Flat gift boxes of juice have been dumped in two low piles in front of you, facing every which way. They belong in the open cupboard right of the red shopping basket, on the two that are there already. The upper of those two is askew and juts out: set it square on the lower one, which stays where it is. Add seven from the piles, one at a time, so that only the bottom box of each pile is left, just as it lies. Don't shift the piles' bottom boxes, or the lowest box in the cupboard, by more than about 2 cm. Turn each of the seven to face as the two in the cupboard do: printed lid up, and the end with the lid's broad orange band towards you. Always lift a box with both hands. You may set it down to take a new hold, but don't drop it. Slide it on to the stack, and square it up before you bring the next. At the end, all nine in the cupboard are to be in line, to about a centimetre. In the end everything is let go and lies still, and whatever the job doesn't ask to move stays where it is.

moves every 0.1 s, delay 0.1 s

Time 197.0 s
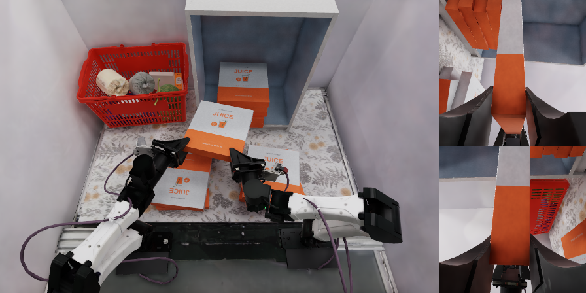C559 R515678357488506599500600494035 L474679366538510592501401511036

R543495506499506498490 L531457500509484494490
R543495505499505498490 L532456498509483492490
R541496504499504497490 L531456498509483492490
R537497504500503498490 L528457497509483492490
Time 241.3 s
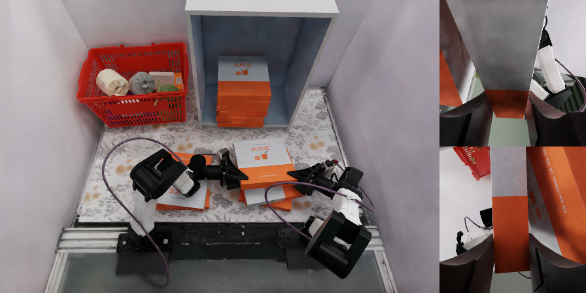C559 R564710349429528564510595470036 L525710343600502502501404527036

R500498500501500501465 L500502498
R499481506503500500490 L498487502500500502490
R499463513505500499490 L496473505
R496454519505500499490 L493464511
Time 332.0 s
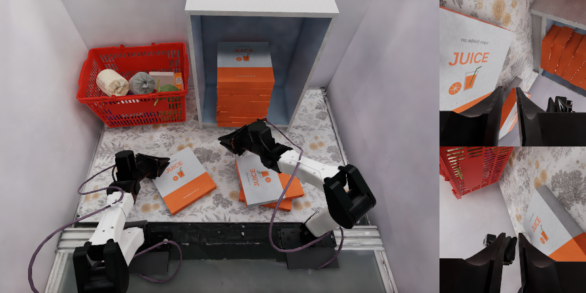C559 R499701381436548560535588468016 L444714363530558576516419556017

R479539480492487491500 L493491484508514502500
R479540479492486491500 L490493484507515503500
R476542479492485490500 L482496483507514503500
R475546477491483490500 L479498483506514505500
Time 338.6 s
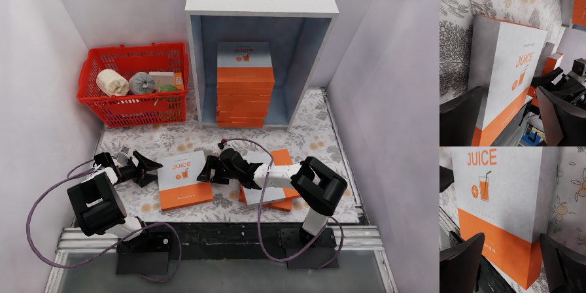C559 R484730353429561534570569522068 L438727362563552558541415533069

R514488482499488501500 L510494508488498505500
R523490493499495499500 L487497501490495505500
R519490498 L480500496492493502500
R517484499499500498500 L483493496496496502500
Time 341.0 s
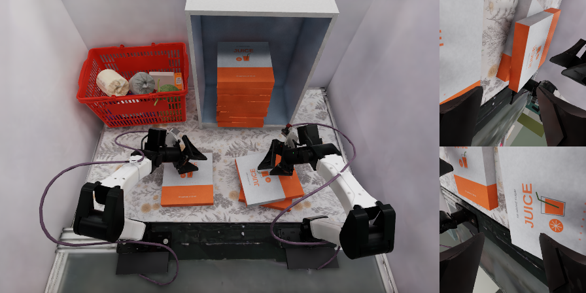C559 R543708354434570526573569500068 L483711362577555531551417521069

R529496494491496502500 L533493513504501495500
R537494498492497502500 L541494511504503495500
R529493498493498502500 L535494509503502495500
R527496495493497502500 L533492510504502495500
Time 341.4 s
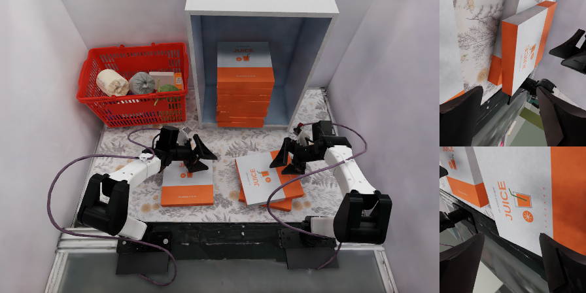C559 R555709356436573523574567494068 L493711362580553528550415518069

R528497495492497501500 L533492511503501495500
R535498499491498501500 L539492511503503495500
R527497499492498501500 L533493508503502495500
R527500499492498501500 L533492507503502495500
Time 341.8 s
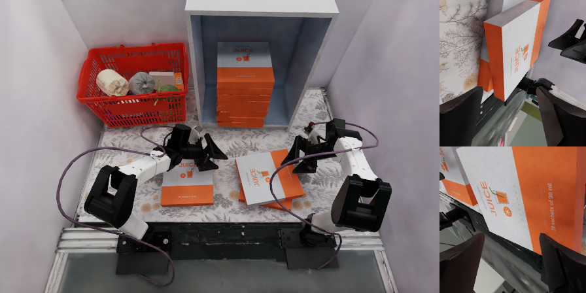C559 R566710358437575520575566489068 L503710363583551524549414514069

R528502500492498500500 L534491507503502495500
R534504504491500500500 L540489508503503494500
R529504503492500500500 L535491506502503495500
R515507497494499501500 L519502504500500496500
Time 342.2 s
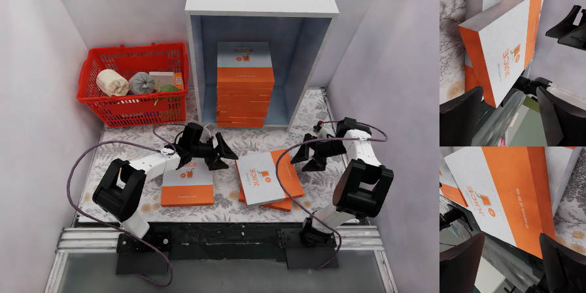C559 R576713361438576518575564486068 L513709363585549519548413511069

R503509493495498501500 L506511503499498498500
R497510492496498502500 L501517501
R496511491495498502500 L499519499498498500500
R496513491495498502500 L498521498498498500500
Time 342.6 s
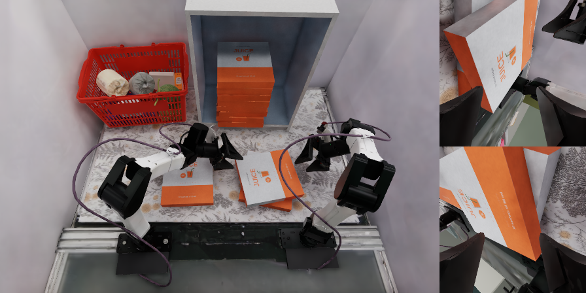C559 R579716362439577517576564485068 L516711362586548518547412510069

R496513493495499502500 L499519500
R496513493495499503500 L499518501
R496510493495499503500 L499515501
R495508494495499504500 L498514501
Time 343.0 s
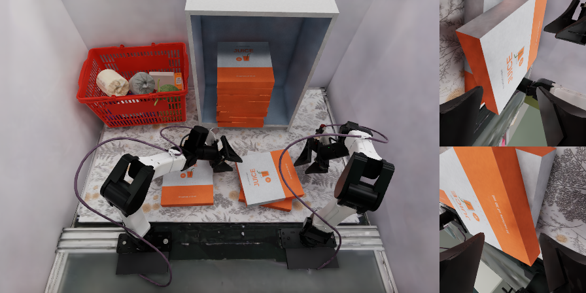C559 R579720361439577517576563486068 L516715362585549518548413511069

R493507494496500505500 L498514501500499498500
R492508494496500506500 L497515500
R491507494496500506500 L496515500499500498500
R492503495496500506500 L496511500
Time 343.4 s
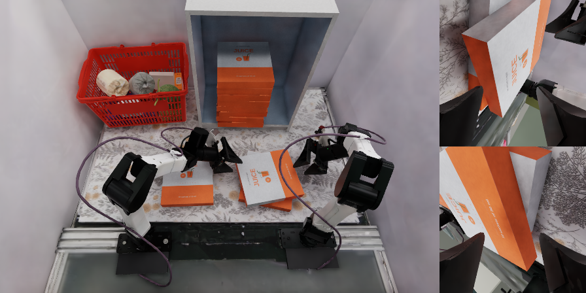C559 R579723361439577517576563486068 L516718362585549518548413511069

R492500495496500506500 L497507501
R492498494496500506500 L497505500
R491498493495500506500 L498505499
R491498493495500506500 L498505498
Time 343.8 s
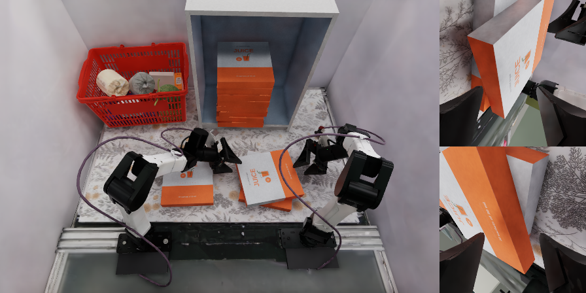C559 R580723362439577518576563486068 L516718363585549518548413511069

R492498493495500506500 L497505499
R493498494496500504500 L498505498
R495498495497500503500 L498503499
R497498496
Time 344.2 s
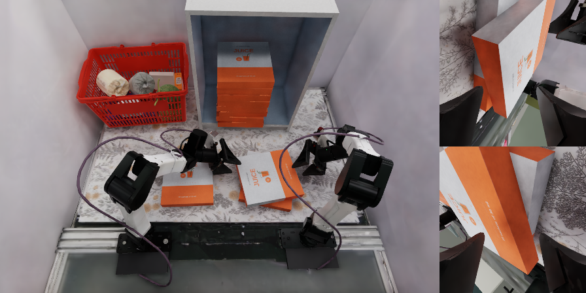C559 R578723361436575516573566484068 L515720362586548518547412511069

R498499498
hold
hold
hold
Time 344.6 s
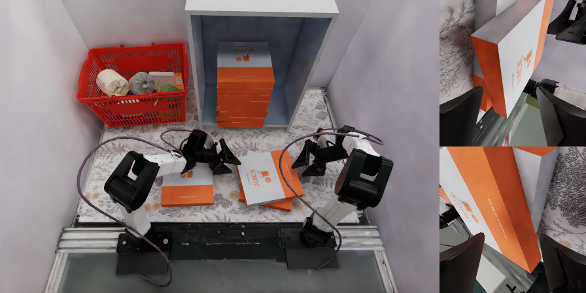C559 R578723360435574515573567484068 L515719362587547518546412510069

hold
R490498499 L513495505501499500500
R479495497 L526490511503498499500
R480495498502501499500 L527489512503498499500
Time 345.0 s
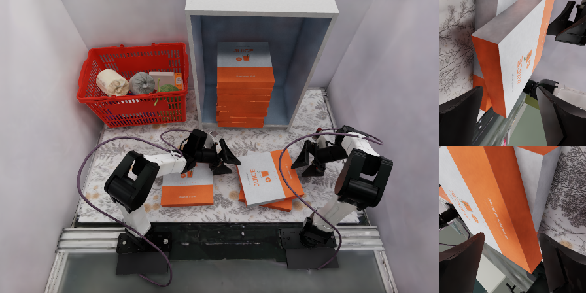C559 R576723360434574513572567483068 L516720362586547517546412512069

R483491501504502500500 L527484513505498498500
R488490504504504502500 L522482511506498497500
R489491495501506505500 L521482514510500498500
R490490485499507507500 L522482515514501498500
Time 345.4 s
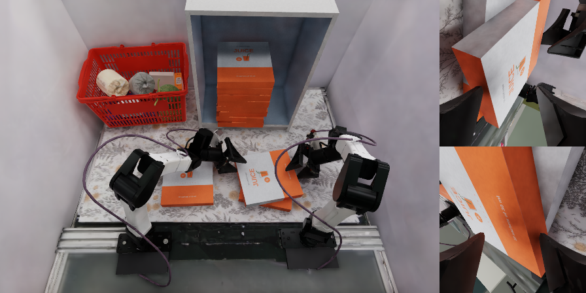C559 R571723358435575513573566484068 L521719364587547518545412512069

R489489474499506508500 L527482518516502500500
R487488466497506509500 L530483518518503500500
R484488464498505509500 L533485515517504502500
R483487465499505509500 L535487509516505502500
